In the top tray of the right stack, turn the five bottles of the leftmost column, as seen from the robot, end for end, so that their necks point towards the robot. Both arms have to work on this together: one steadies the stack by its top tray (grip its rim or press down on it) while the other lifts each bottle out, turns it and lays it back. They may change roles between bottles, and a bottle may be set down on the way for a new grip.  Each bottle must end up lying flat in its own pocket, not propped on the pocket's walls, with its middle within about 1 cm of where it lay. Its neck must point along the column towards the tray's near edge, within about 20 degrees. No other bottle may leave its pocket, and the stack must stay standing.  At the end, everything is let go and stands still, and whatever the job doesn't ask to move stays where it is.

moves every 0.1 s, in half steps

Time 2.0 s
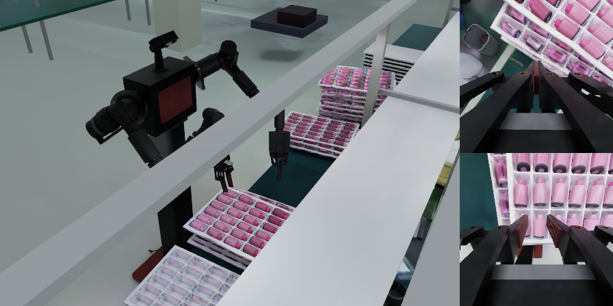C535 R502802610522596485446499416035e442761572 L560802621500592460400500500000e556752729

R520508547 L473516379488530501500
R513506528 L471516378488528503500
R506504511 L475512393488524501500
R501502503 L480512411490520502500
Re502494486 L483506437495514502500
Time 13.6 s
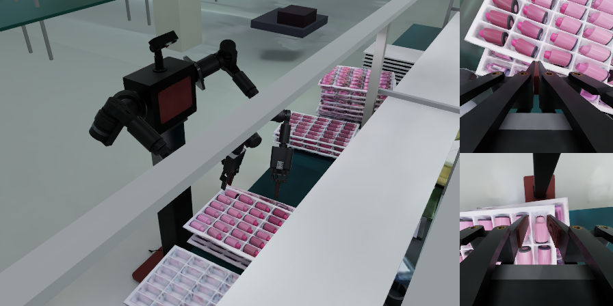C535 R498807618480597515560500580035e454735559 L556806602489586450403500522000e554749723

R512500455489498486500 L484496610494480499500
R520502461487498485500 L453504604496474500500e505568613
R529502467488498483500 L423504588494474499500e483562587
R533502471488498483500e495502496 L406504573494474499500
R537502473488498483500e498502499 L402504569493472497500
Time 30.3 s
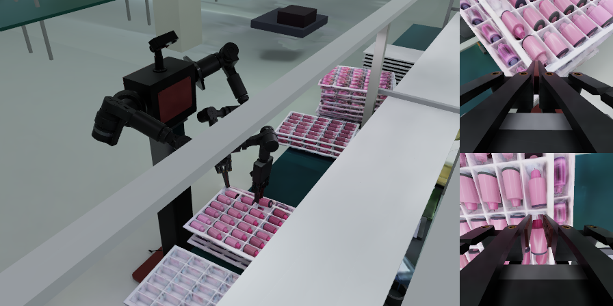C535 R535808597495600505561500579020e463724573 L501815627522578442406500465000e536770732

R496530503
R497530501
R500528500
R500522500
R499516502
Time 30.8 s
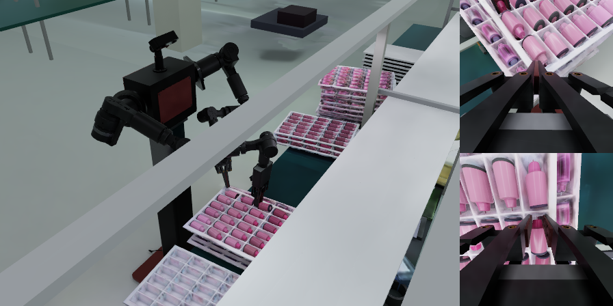C535 R535815598495600505561499579020e463727574 L501815627522578442406500465000e536770732

R498510499
R500506500
R500504500500500500514
R500502500500500500508
R500500500500500500505
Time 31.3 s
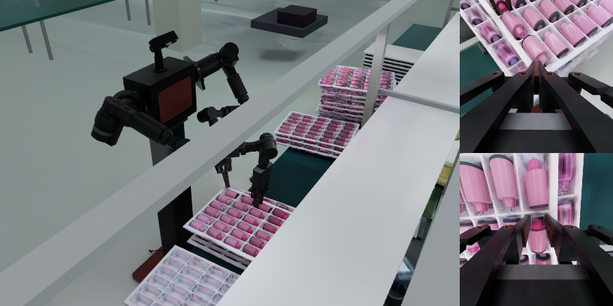C535 R535817598495600505561499579026e463727574 L501815627522578442406500465000e536770732

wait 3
R500492500
R500484500
R500466500
R496454498
R509458495497498496511
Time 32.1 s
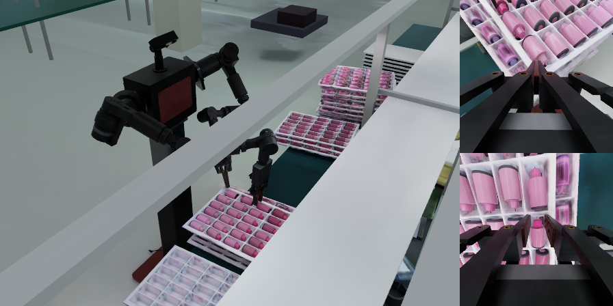C535 R535811597494600504561500579027e463726573 L501815627522578441406500465000e536770732

R516472490495498496511
R540486472490498489508
R563494459485496480500
R584498444479494470500
R598500433473492463500
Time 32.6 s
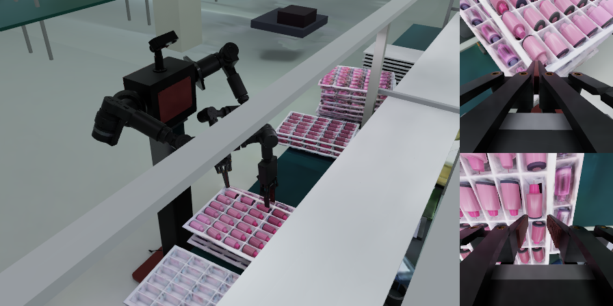C535 R551807588513599491558500582035e463724571 L501815627522578441406500465000e536770732

R584504442476492467500
R569508453480494473500
R544508468486496482500
R525506481492498489500
R512504493496500494500
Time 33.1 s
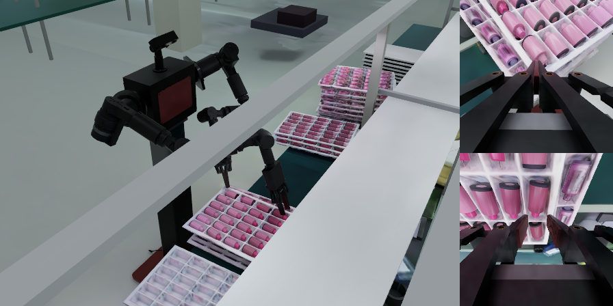C535 R564809578532592479555500584035e461728568 L501815627522578441406500465000e536770732

R504502497e497512501
hold
hold
hold
hold
hold
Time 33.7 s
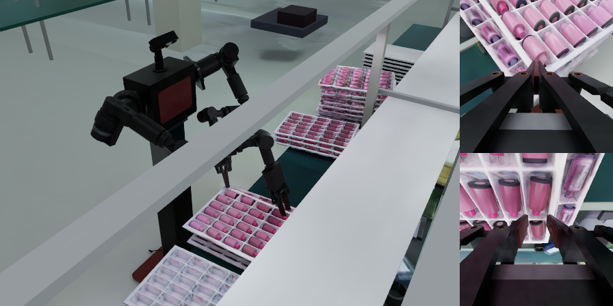C535 R565809577533592478555500583035e460729569 L501815627522578441406500465000e536770732

R499508497500506500487
R499516497502514501487
R503518499502510501491
R505520498500504500500
R503518499
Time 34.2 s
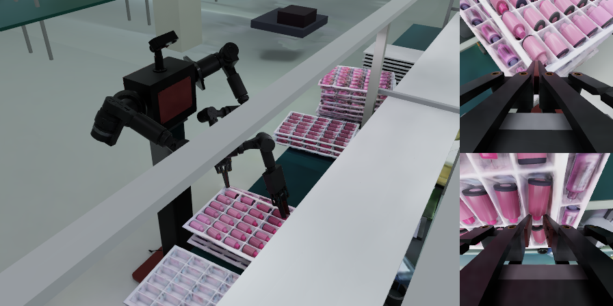C535 R565813577531592477560500580021e461729571 L501815627522578441406500465000e536770732

R500518500
R500518500
R500518500
R500514500
R499510502
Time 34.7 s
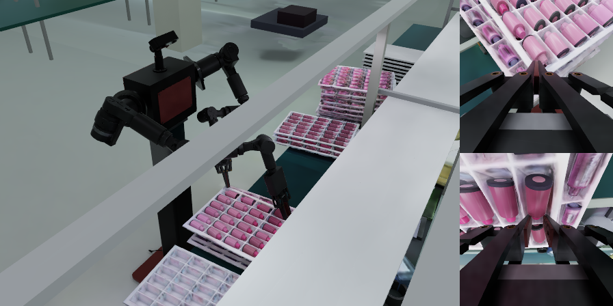C535 R567815577532591476560500580022e461730572 L501815627522578442406500465000e536770732

R497508501500502500493
R495508502501502503493
R497502501499500502494
R497502501500500500495
R498502499500500500495
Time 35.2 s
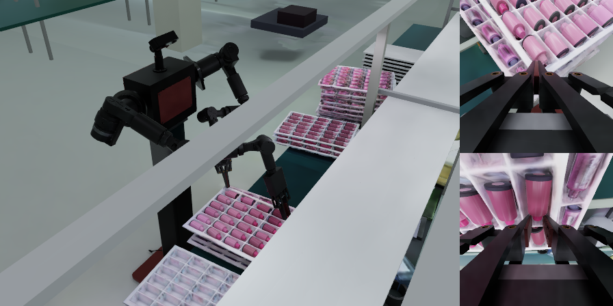C535 R566816577532592476561500579020e461730573 L501815627522578442406500465000e536770732

R498502499500500500505
hold
hold
hold
R500494500
R498488499
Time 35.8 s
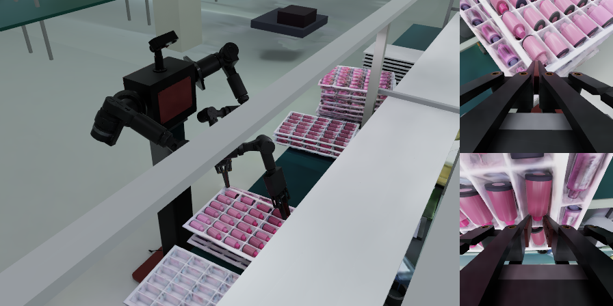C535 R566816577532592476561500579020e461730573 L501815627522578441406500465000e536770732

R498472499
R502458501
R503452499
R503448499
R494462499507514499500
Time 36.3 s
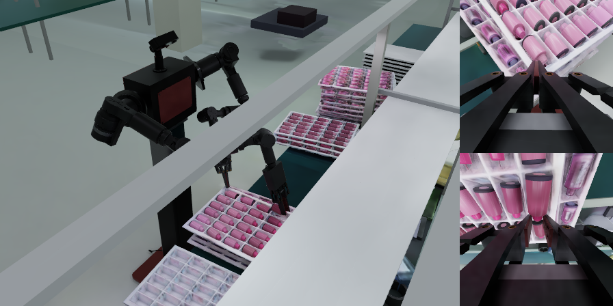C535 R564808577530592476561501579020e462727571 L501815627522578441406500465000e536770732

R484476501514528498500
R463488503522552499500
R450496503530570501500
R438500504534582503500
R432500504533592505500
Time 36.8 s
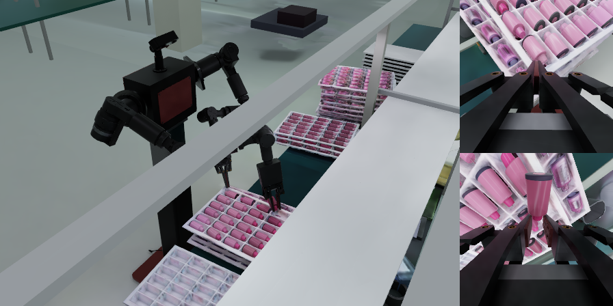C535 R552804578517597486596486523020e460729568 L501815627522578441406500465000e536770732

R427500505530594507500
R426502507528596511500
R422502510525596514500
R420502511519596516500e487540500
R420500511515596520500e489538508
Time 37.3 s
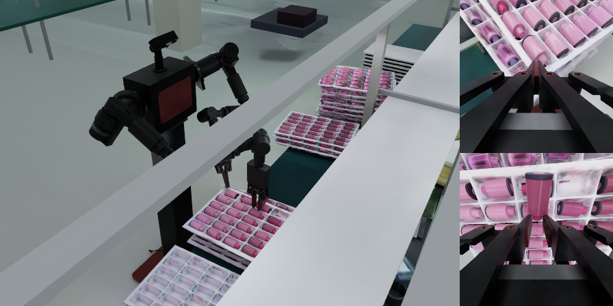C535 R531805580498600501574502433020e457736565 L501815627522578441406500465000e536770732

R420498511513598524500
R422496510508596526500
R425496509504596529500
R428500508500594533500
R429500506496594536500
